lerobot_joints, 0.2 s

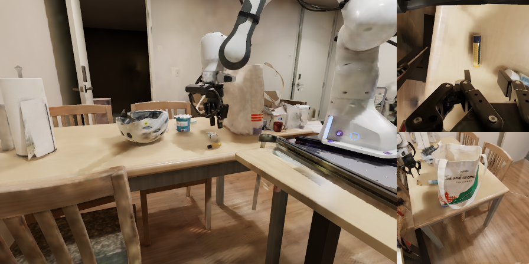R joints 41 16 1 -144 -12 156 135, 333 293 99, 1 -10 -99, 99 16 0, 44. Camera -368 698 287, 88 -40 -26, -42 -91 0
{"j1.pos": 40.8, "j2.pos": 15.5, "j3.pos": 1.3, "j4.pos": -144.3, "j5.pos": -12.2, "j6.pos": 155.9, "j7.pos": 135.2, "grip.pos": 51}

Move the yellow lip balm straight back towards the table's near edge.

{"j1.pos": 40.7, "j2.pos": 14.9, "j3.pos": 1.5, "j4.pos": -144.6, "j5.pos": -12.2, "j6.pos": 155.5, "j7.pos": 135.3, "grip.pos": 50}
